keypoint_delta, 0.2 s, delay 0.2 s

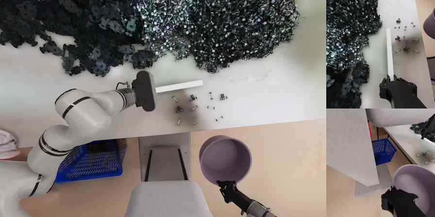R 238 573 -418, -51 86 8, 17 0 99, 2. L -72 580 -39, 23 97 4, 17 0 -99, 19. Camera 628, 1 99 -17, 100 -1 0

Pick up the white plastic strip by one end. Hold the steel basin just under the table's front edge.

R500527501502499505500499496 L500502499497501519504501482
